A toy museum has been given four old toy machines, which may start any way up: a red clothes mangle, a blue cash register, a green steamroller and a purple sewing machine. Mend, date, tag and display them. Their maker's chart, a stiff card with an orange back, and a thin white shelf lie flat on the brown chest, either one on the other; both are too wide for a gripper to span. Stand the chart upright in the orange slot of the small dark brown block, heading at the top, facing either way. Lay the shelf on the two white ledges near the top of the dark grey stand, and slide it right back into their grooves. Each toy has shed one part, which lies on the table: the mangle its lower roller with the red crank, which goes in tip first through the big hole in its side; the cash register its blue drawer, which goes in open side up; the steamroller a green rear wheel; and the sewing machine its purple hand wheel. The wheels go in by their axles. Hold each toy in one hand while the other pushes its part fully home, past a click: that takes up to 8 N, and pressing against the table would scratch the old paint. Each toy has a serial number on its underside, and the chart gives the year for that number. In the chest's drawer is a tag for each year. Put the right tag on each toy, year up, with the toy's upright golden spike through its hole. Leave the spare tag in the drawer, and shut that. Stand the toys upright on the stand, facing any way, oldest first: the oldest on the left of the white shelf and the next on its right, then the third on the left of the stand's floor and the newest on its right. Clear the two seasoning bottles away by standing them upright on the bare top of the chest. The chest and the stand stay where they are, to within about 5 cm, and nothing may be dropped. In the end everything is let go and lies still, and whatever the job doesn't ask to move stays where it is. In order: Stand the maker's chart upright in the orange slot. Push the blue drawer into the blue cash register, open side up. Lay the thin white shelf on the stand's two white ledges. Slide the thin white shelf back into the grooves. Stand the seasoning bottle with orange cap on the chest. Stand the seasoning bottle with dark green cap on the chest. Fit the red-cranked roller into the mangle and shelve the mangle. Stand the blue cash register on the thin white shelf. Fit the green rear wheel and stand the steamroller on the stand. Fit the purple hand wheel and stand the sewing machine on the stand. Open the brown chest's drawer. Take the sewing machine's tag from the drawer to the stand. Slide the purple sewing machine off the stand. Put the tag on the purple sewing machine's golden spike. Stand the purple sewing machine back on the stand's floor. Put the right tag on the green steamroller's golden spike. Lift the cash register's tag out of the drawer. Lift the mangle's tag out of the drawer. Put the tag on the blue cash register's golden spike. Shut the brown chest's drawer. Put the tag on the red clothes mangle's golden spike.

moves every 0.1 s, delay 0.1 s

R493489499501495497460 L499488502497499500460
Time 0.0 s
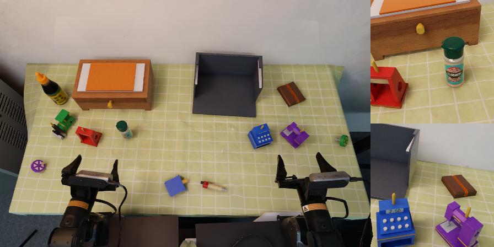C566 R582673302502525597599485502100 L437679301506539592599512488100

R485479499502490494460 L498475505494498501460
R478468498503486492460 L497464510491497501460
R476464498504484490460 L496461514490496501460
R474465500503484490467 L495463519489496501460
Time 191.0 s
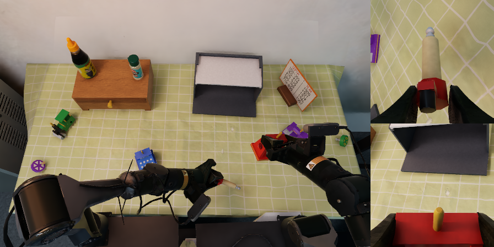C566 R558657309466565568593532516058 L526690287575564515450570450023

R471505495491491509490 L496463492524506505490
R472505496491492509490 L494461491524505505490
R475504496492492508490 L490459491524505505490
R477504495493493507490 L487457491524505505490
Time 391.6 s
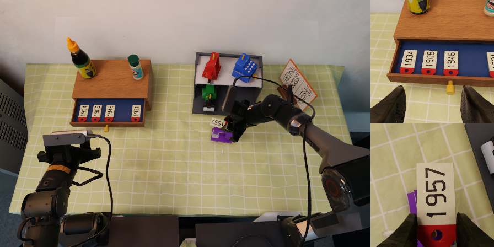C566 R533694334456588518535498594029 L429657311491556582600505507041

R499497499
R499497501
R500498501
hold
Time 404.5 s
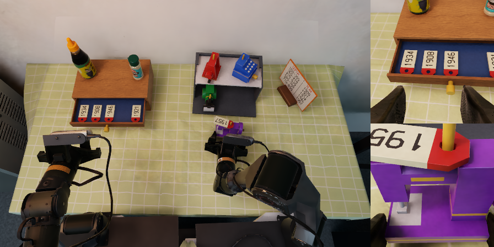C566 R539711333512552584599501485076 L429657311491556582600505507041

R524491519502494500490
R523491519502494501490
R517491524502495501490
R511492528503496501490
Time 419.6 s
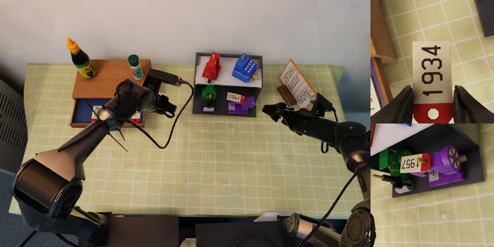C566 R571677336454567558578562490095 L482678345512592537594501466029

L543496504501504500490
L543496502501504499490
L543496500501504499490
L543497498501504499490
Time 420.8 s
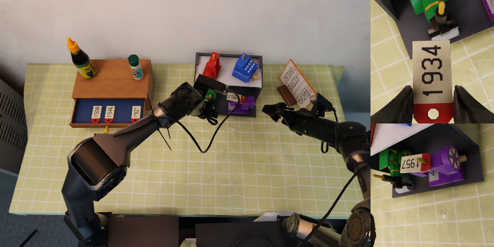C566 R571677336454567558578562490095 L513686344515593533589502455029

L507492506502500499490
L506492508
L506493508
L505492509
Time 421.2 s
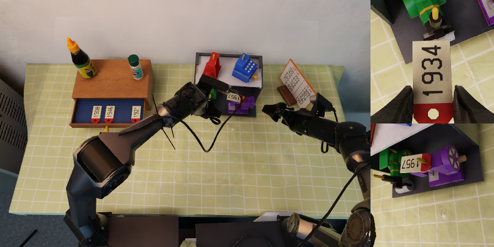C566 R571677336454567558578562490095 L515687345515593533589502455029

L505491509
L504490506
L502489504
L501488503
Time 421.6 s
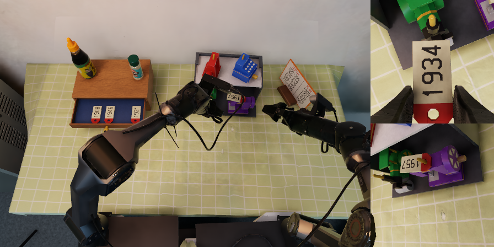C566 R571677336454567558578562490095 L516688347515593533589502455029

L502488503
L501488503
L501488503
L501489502
L500491501
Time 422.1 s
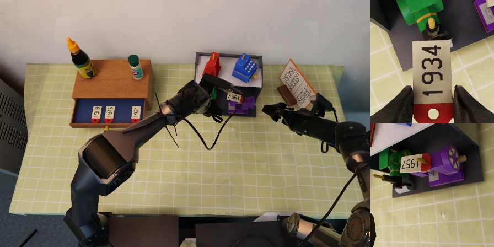C566 R571677336454567558578562490095 L517687347515593534589502455029

L500493501
L500495501
L500496501
L500497500
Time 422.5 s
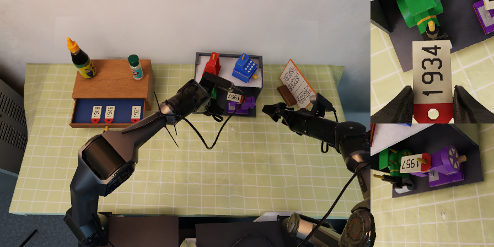C566 R571677336454567558578562490095 L517686347516593534589502455029

hold
hold
hold
hold
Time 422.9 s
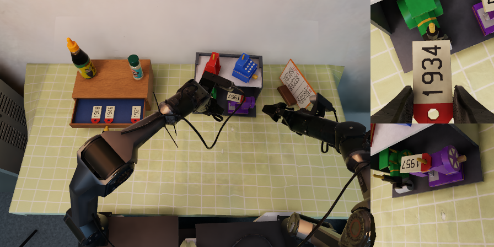C566 R571677336454567558578562490095 L517685347516592535589502455029

L503503506
L505505512
L507508516
L506513517
L506515516
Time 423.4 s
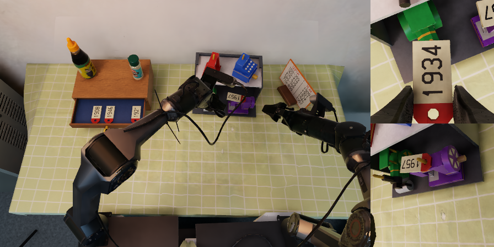C566 R571677336454567558578562490095 L519684351517592536589502455029

L507514516
L506513514
L505513511
L504512509
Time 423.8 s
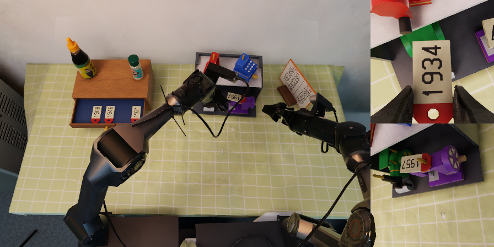C566 R571677336454567558578562490095 L521687357516592537589503455029

L505510508
L505509508
L504509508
L505509511
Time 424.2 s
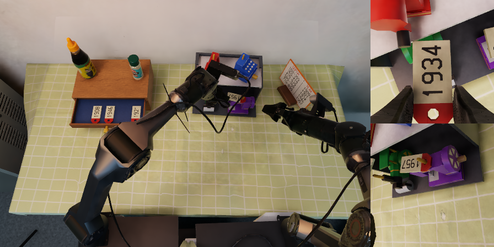C566 R571677336454567558578562490095 L522687359515592535589502455029

L505509513
L504508513
L504507516
L504506514
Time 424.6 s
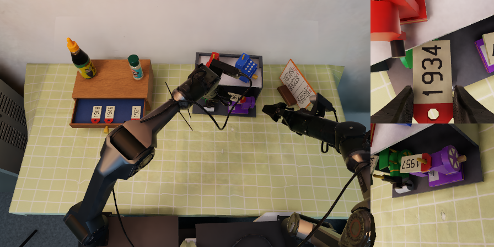C566 R571677336454567558578562490095 L523689361515593534589502455029

L504506510
L504506508
L502505505
L501505503
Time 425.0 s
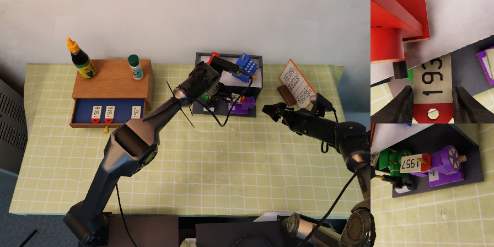C566 R571677336454567558578562490095 L525689364516592535589502455029

L500505502
L500505502
L500505502
L500504501
L501504500
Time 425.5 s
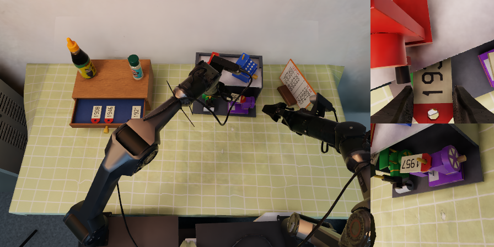C566 R571677336454567558578562490095 L524689365516592535589502455029

L501503499
L501502499
hold
hold
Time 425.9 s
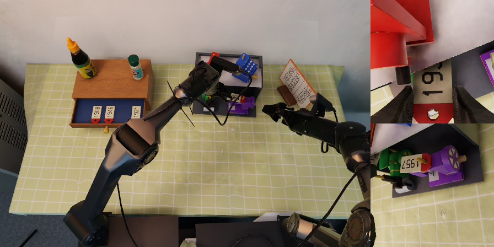C566 R571677336454567558578562490095 L524690365515592535589502455029

hold
hold
hold
hold
hold
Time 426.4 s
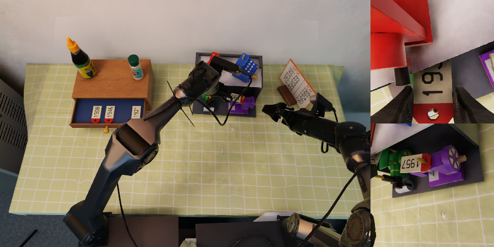C566 R571677336454567558578562490095 L524690365516592535589502455029

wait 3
L501500500
hold
L502501501
L502501501
L501502501
L501502501
L501503501
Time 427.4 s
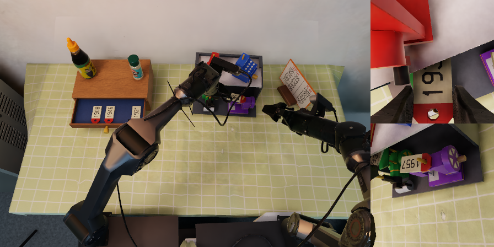C566 R571677336454567558578562490095 L524691365515593535589502455029

L501504501
L500504501
L500503500
L500504500
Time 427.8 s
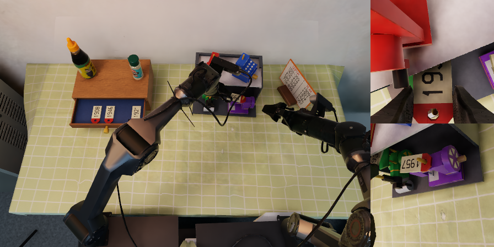C566 R571677336454567558578562490095 L525691365516592535589502455029

L500503500
L499503500
L499503500
hold
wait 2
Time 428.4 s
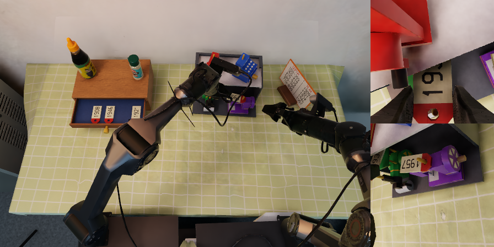C566 R571677336454567558578562490095 L525692365516592535589502455029

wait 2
L500501501
L500502501
L501503501
L501503501
L501504500
L501506500
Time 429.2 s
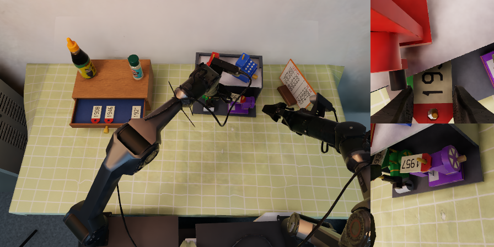C566 R571677336454567558578562490095 L525693365516592535589502455029

L500508500
L500509500
L501506500
L501503500
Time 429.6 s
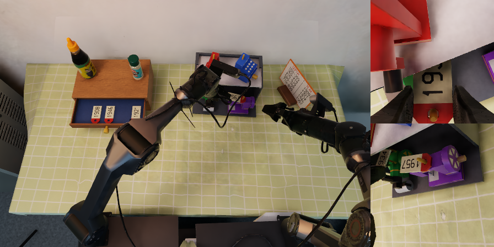C566 R571677336454567558578562490095 L525695365516593534589502455029

L500500501
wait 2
L500499500501501500514
L500499500501500500513
L500499500501500500511
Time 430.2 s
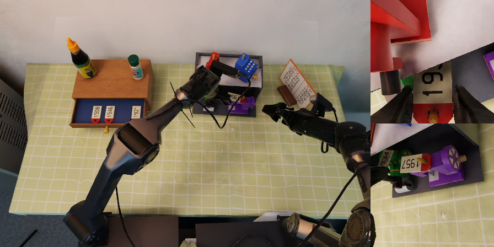C566 R571677336454567558578562490095 L525696365516593534589502455035

L500497500
L500497500
L501497500
L501497500
L501497500
L501497500
L501498500
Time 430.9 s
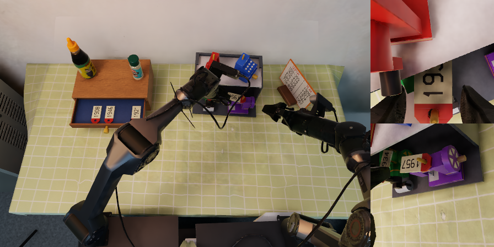C566 R571677336454567558578562490095 L525696365515592535589502455041

L501498500
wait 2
L498488496
L496477491
L487471488499499500500
L479472486497497501500
L470478487496495502500
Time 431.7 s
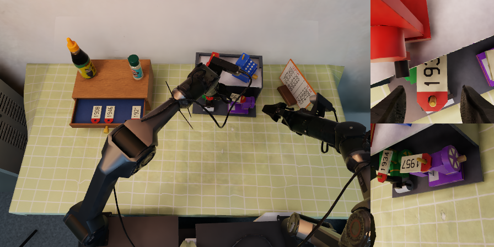C566 R571677336454567558578562490095 L524687363517591537589501455041

L465483487495494502500
L459486489495492501500
L457488489495492501500
L458489487495492501500
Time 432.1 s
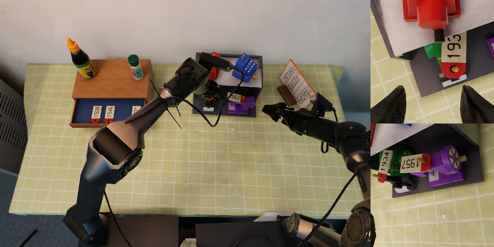C566 R571677336454567558578562490095 L514679359514592536592502460041

L459490485495492501500
L460492483494492501500
L459494482494491500500
L458497482494491500500
